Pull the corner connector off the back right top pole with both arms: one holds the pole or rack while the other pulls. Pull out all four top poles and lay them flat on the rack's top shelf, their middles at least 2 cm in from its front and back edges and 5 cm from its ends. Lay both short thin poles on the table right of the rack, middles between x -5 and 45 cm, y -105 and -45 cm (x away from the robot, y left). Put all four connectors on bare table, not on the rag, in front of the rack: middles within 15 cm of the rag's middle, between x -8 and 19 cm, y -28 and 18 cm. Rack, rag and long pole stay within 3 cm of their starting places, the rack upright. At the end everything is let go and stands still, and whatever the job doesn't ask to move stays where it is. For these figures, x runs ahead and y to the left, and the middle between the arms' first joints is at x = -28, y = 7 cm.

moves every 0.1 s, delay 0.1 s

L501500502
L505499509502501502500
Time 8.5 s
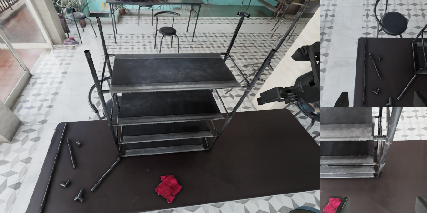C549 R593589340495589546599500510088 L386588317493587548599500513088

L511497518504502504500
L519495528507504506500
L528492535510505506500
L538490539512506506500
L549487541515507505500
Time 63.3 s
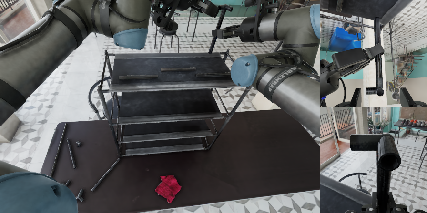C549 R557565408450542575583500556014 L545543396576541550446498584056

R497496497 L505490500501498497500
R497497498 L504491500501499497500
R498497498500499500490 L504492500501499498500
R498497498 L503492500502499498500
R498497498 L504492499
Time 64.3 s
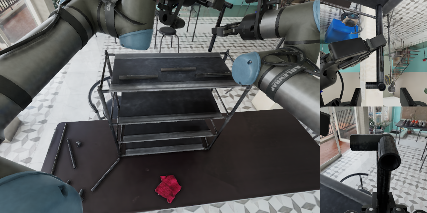C549 R555562407449542575583500556014 L547539396577535554443499582056

R499499499 L502495499501500499500
R499498499 L502495499
R500499499 L502494499501499498500
R500499499 L502495500
R499499499 L502495499
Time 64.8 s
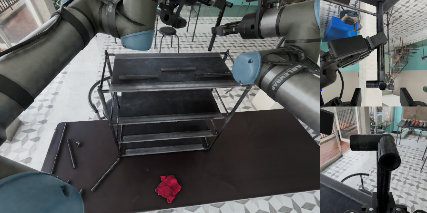C549 R555561406448542574582500557014 L548537397577534555442500581056

R499499499 L502495499
L502495499501500499500
R499498499 L502495500
L502495499501499498500
R499498499 L502496499
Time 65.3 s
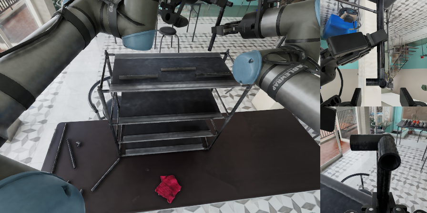C549 R554561406448542574582500557014 L548536397577532555442500581056

L501496499
L501496499
L501497499
L501497499
L500498499
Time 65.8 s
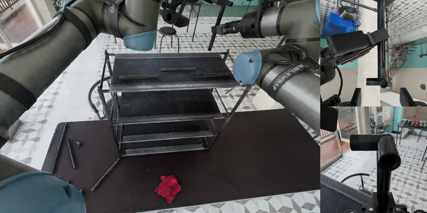C549 R554561406448542574582500557014 L549536397577532556441500581056

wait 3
L505500502
L509502505
L513504508
L513506509
L513506508
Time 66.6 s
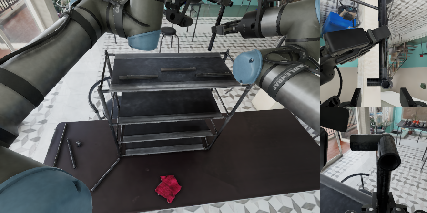C549 R554561406448542574582500557014 L552536398577531556441500581056

L513506508
L513506508
L513506509
L512506509
L511507509
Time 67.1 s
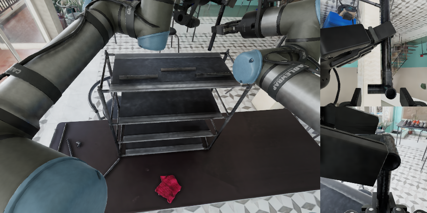C549 R554561406448542574582500557014 L558537401577531556441500581056

L508505506
L505505504
L504503503
L503503503500500500460
L502502502500500500460
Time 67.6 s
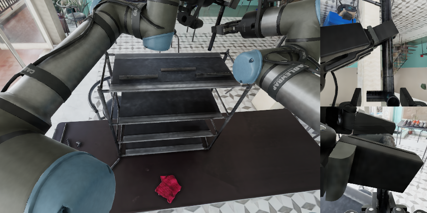C549 R554561406448542574582500557014 L561539403577531556441500581056

L501502501500500500460
L501503502500500500461
L501503502500500500464
L501503502500500500464
L501502501499500500464
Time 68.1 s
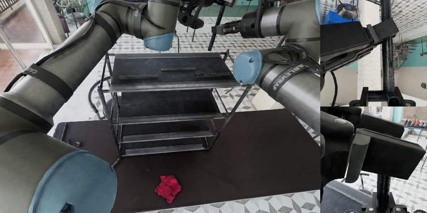C549 R554561406449543574582500557014 L561539404577530556441500581037

L500500501
L500499501
L500497501
L500494500
L500491500
